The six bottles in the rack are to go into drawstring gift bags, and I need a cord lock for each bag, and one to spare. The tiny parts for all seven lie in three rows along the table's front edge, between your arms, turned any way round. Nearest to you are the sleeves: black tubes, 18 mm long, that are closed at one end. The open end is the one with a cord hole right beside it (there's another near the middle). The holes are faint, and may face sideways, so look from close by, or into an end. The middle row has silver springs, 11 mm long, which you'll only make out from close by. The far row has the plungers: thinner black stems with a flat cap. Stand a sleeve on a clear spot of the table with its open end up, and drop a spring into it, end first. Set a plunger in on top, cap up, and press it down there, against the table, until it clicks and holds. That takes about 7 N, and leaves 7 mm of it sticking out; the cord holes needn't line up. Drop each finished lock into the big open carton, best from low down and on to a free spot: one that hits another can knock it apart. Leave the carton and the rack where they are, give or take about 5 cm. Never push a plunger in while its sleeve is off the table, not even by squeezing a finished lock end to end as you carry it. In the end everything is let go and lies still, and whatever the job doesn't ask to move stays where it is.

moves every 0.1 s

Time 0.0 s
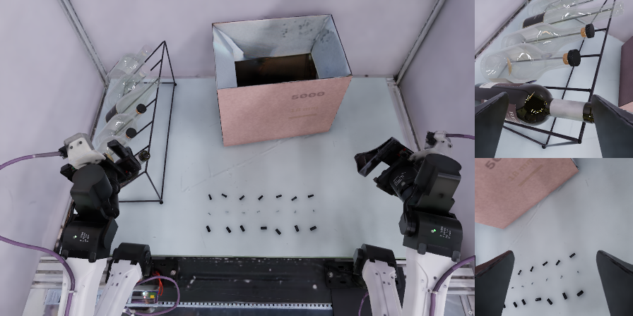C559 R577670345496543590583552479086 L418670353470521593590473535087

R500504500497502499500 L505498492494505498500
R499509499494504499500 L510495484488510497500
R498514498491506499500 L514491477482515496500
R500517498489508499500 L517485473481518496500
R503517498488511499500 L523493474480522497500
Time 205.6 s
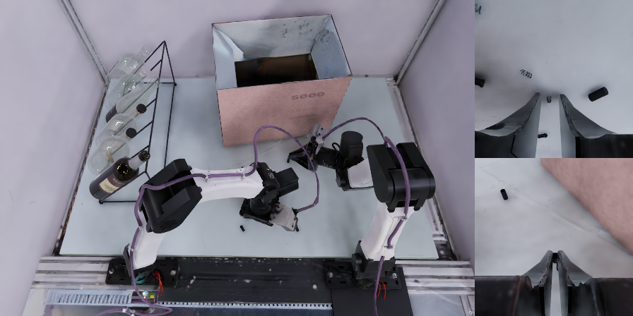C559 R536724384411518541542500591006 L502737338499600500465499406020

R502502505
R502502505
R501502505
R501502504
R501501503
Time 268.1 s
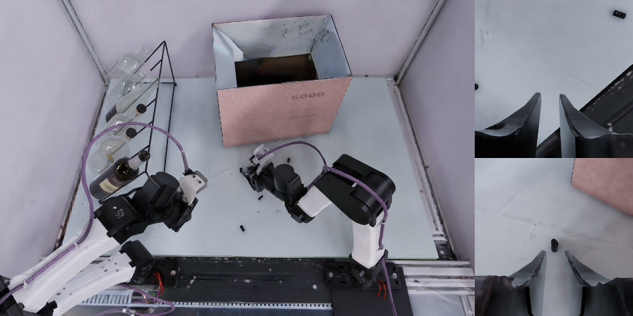C559 R500729373432524569571500570019 L462710329545578544570500429019

R492511507
R495505505
R495502505
R495501506
R494502506
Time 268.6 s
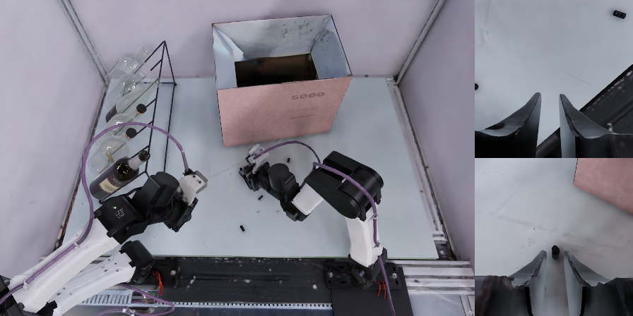C559 R497732376432524569571500571019 L462710329545578544570500429019

R495504506
R496504505
R498502503
hold
hold
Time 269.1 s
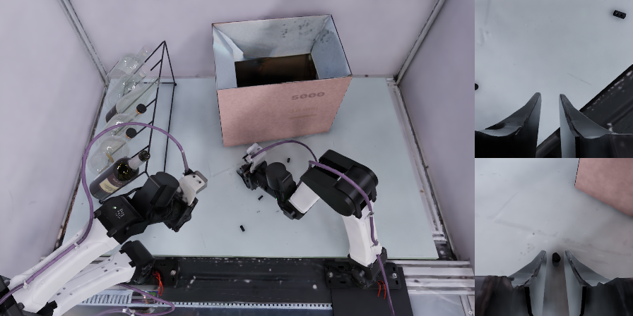C559 R496733377432524569571500571019 L462710329545578544570500429019

hold
R501500500500501500487 L501503501498495502500
R501500500500501500487 L503506501495490504500
R501500500500501500492 L506509500493486506500
L508511500492483507500
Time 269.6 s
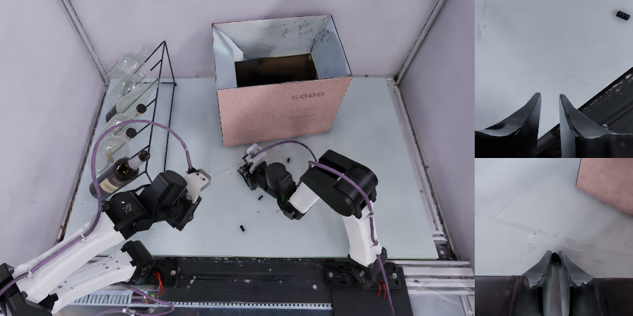C559 R496733377431524569571500571008 L463712329538582542574499433019

R503489498 L508511500492481507500
R505478496 L508510501492479506500
R508464498 L507508501493480505500
R511452500499501499500 L507507500494482504500
R513453502497502498500 L506507499495483504500
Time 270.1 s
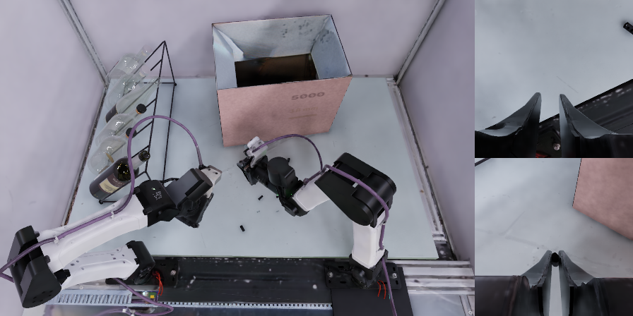C559 R496720377431520569571500571008 L468716330523590537586499449019

R516461505495502495500 L506506499495485504500
R517467509493503494500 L506507498494486504500
R518469510493503493500 L505507498494486505500
R516480506493502494500 L502505497496489504500
R515478505493501494500 L503505496496490504500
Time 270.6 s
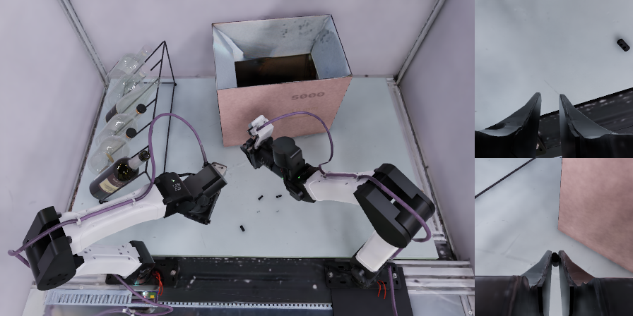C559 R499703381433522571573500568008 L472718330516593533593498462019

R515476505493501494500 L503506496495490504500
R516468508493501494500 L505507496494489505500
R514470506495501495500 L503506496495491505500
R515468505495501495500 L503506494495491504500
R516471504495501494500 L504506493494490504500
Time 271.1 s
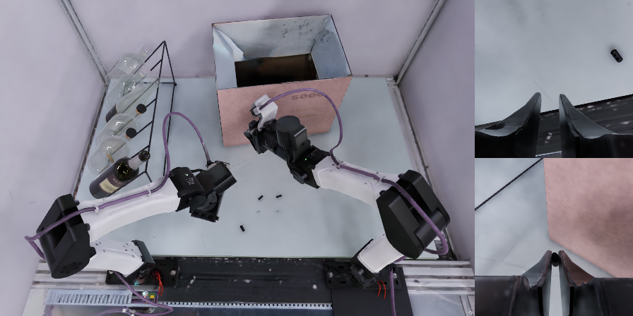C559 R502691385436526572575501567008 L475720331511595530596498472019

R518468506494501494500 L506507493493489504500
R516472504496501495500 L504507492494491504500
R517469504496501495500 L503506491493492503500
R517469503495501494500 L504506490493491503500
R518464506495501494500 L507506491492490503500
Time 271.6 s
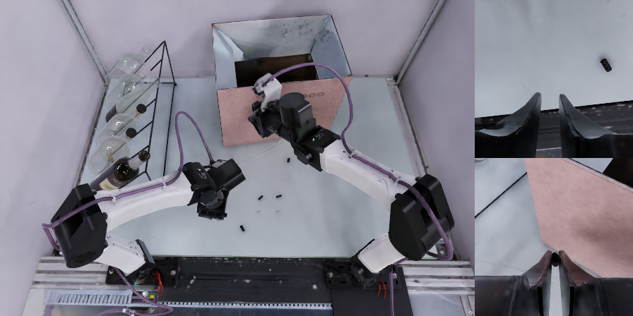C559 R504679389438531572576501565008 L479721331506597525598498483019

R515471503496500495500 L504507491492492504500
R517476506495501495500 L504507490492492503500
R516482508493500493500 L504506490492491503500
R516475512493500493500 L506506490491490503500
R514482511494500494500 L503506490492491503500
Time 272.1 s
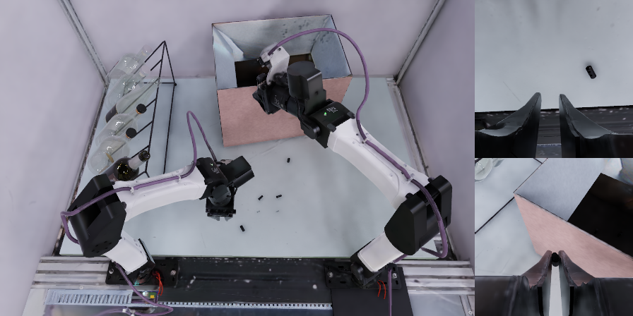C559 R508659395440530574577500563008 L485724332504598518600497494019

R514490514493500494500 L503506489491491503500
R514497519492500493500 L502506489491490503500
R514494529492500493500 L505506490490489503500
R513498522493500494500 L501506490492491503500
R513506524493500494500 L500506490492491503500
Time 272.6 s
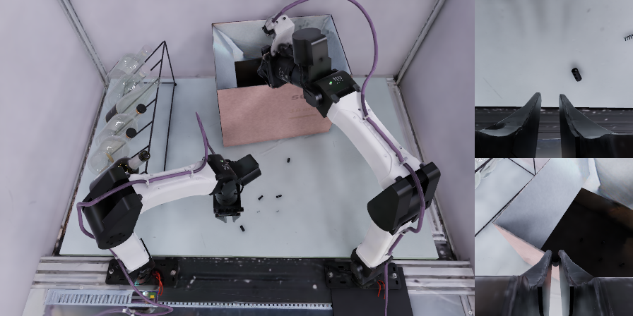C559 R511651405442533575579500561008 L489726331503599511600497503019

R512512526493499494500 L500506491491490503500
R511512536494499495500 L503507492490489503500
R510514528494499495500 L500506492491490503500
R513521528494499495500 L499506491491490503500
R512523527494499496500 L500505491491490502500
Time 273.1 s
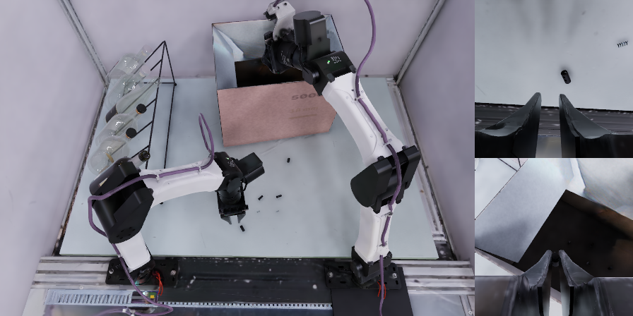C559 R514653419445538574580500560008 L493728331504600504599496514019

R511522533496499497500 L502506492490488502500
R508520525496499497500 L500506492492490503500
R509527525495498496500 L499506492492490502500
R511528525495499496500 L500505492491490501500
R512528531496499497500 L502506493491489501500
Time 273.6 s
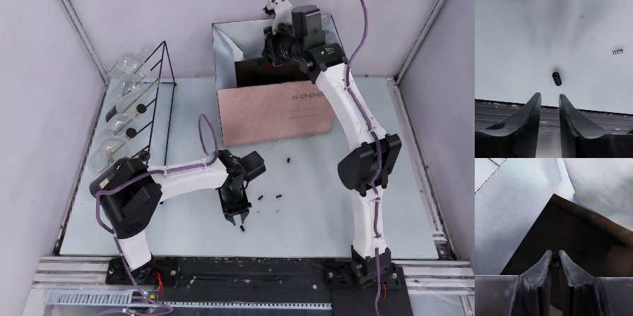C559 R515660431445540573580500560008 L495730331504600497597496525019

R511526524496499497500 L501505494492490501500
R511533522495499497500 L501505493492490501500
R510536520495498497500 L502505493492490500500
R510535524497498497500 L502506494491489500500
R508527519498498497500 L501506494492491500500
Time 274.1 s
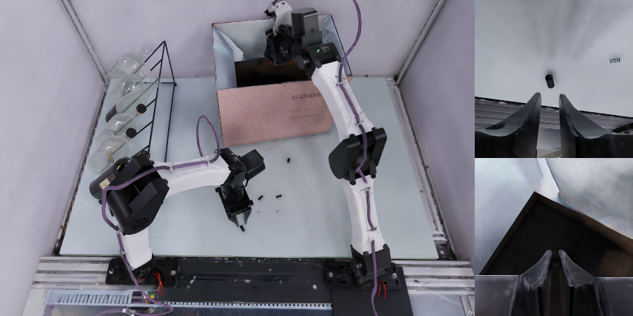C559 R517669441446542573580500559008 L497731330506599491594497534019

R506534513496497496500 L500504494493492500500
R507536506494497495500 L499503493494493500500
R507535503494497495500 L498503493494494501500
R506535503494497496500 L496504492494494501500
R507530502494498496500 L495505492494496502500
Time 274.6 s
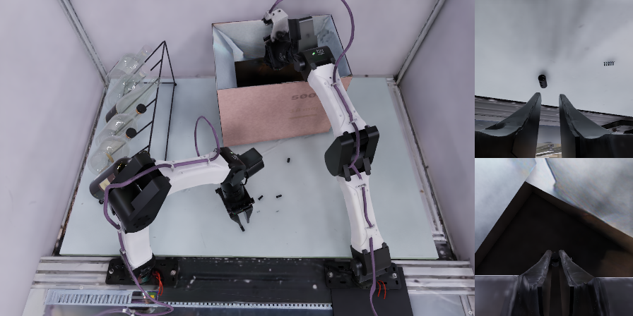C559 R517680445446546570579499561008 L499732331510599488591496541019

R507530502494498497500 L494505492495496502500
R507529501494498497500 L493505491495496503500
R506526500495498497500 L493505490495496503500
R506524499495498497500 L492506490494496503500
R506525499495498497500 L491506490495497503500
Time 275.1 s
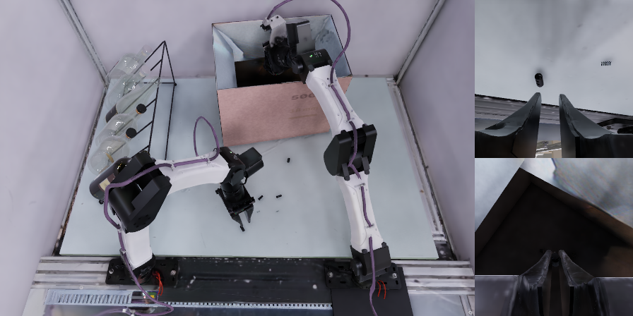C559 R518685446447550568579499562008 L500732331512598486590495544019

R506520499496498497500 L491506491495498503500
R506522499495498497500 L493505493496499503500
R505522499495498497500 L496502496497499502500
R505523499495498497500 L497501497498499501500
R506519498496498498500 L497500497
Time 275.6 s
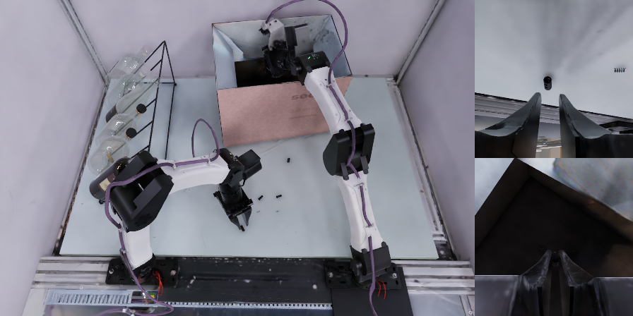C559 R518690446447552567578499562008 L498733329510598482589499546019

R507512498496499499500 L498500498
R507510497497499499500
R506504497
R506505497
R506502497
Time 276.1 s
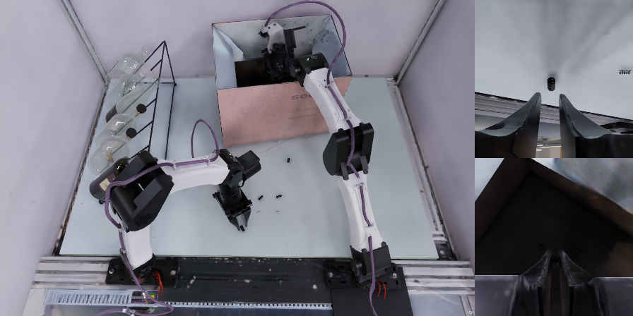C559 R518693446447554565578500563008 L497734328509598482589500546019

R506500497
R505496498
R503494498
R500491498
R499491497
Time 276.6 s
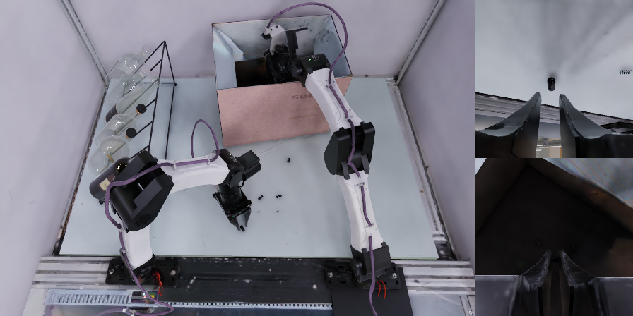C559 R519695446447555564578501563008 L497734328509598482589500546019

R499491498
R500492498
R500494498
R501496499
R500498499
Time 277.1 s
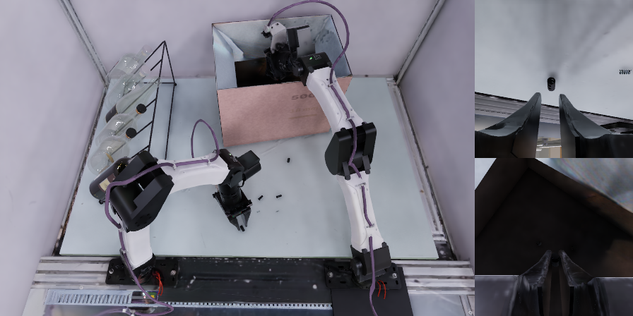C559 R520692445447554565578500563008 L497734328509598482589500546019

hold
R500504500
R500504500
R500504501
R500503501
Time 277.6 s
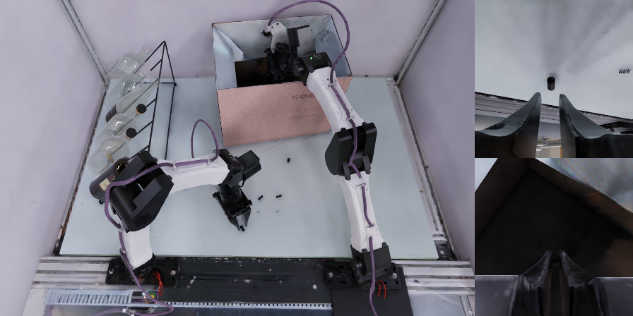C559 R520692445447554565578500563008 L497733328509598482589500546019

R500503501
R500502501
R500502501
R500502501
R500502501500500500512 L500504501
R500502501500500500512 L500506501500499500500
R500502501500500500510 L500509502
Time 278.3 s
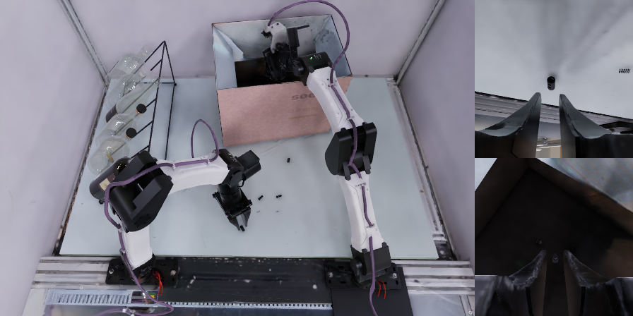C559 R520692445447555565578500563019 L497734328509598482589500546019

R500502501 L500510502
R500502501 L501512503
R500502501 L502514503
R499502501 L502514502
R499502501 L502512502
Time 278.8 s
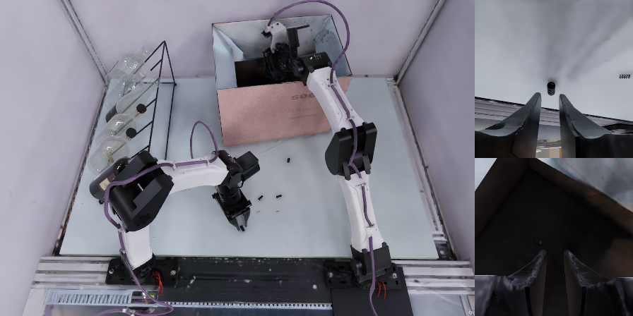C559 R520692445447555565578500563019 L497735329510598483588499547019

R500502501 L501511501
R500502501 L500510501
R500502501 L500511500
R499502501 L500510500
R500502501 L500510500
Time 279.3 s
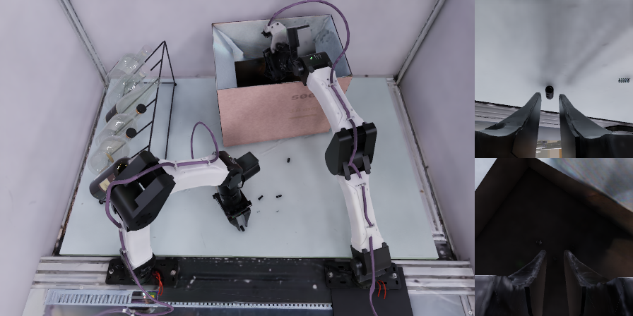C559 R520692445447555565578500563019 L497736329510598482588499547019

R500502501 L500507500
L500503500
hold
hold
R499502501
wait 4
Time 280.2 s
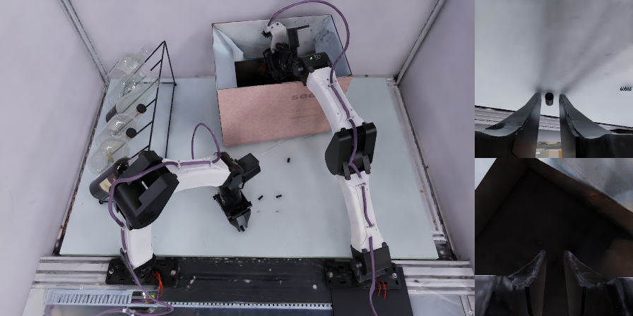C559 R520693445447555565578500563019 L497738329510598482588500547019

hold
hold
R500497500
R500497500
R500497500
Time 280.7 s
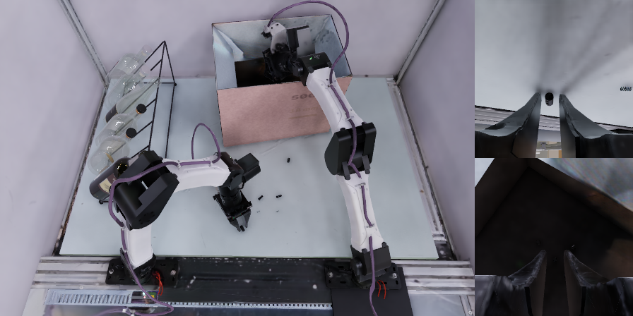C559 R520693445447555565578500563019 L497738329510598482588500547019

hold
hold
hold
hold
hold
R503489499500503500500 L500499500500500500480
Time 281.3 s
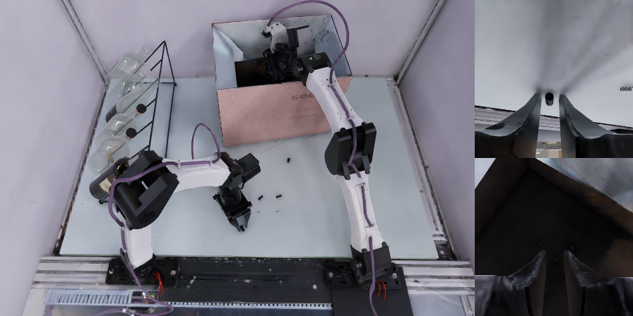C559 R520693445447554565578500563019 L497738329510598482588500547019

R505478498501505501500 L500499500500500500480
R509466495502509502500 L500500500500500500488
R513463491501513502500 L500499500500500500493
R515460488499516502500 L500499500500500500493
R516449478500517502500 L500494501501501501493
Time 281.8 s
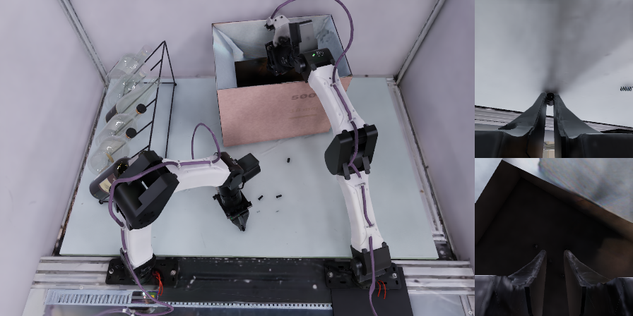C559 R522685446452552571583499556019 L497738329510598482588500547008

R514439470501517502500 L499488501502502501493
R512440463500517501500 L500483502504503502493
R507451468500513501500 L502483504505503501493
R507462465497513500500 L505480508509506501493
R509469462495514499500 L506479511512509502493
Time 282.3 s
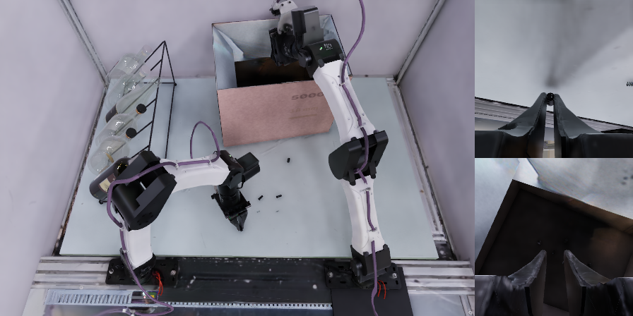C559 R524669438462550577589499545019 L496736329506598482588503547008

R512468456494516499500 L505479513515511503493
R510466461496514499500 L505481510513511503493
R511460457498514500500 L503482511514512503493
R513461454497516500500 L502483514515512503493
R514473449493517498500 L503482516517514503493
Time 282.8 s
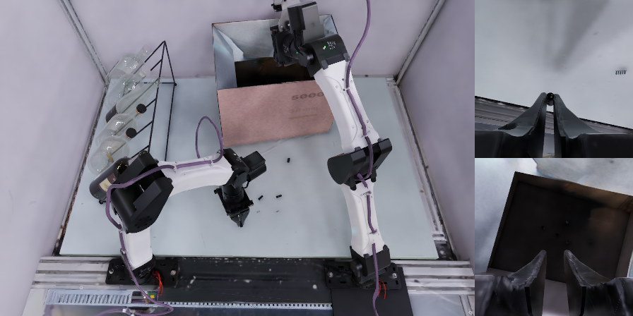C559 R525659426472554579594500533019 L496732331500600492592503539008

R513482457493515498500 L504483515515512502493
R513488454492516498500 L506482517516513501493
R514497451489518497500 L507482520518514501493
R516499446487519497500 L508481523519514501493
R514502443487520497500 L510479526522516501493
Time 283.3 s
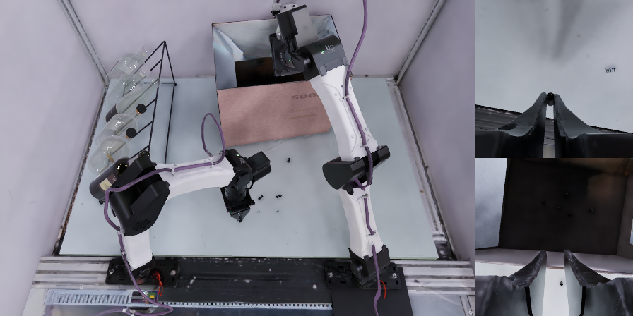C559 R525658413484563576598500520019 L496730334497600506596502528008

R515507443487522498500 L512479530523516500493
R517509450488521498500 L512480529522515499493
R517518453487522498500 L515479532524515498493
R516522457489522499500 L517478535525515497493
R514523462490521499500 L517478534524515496493
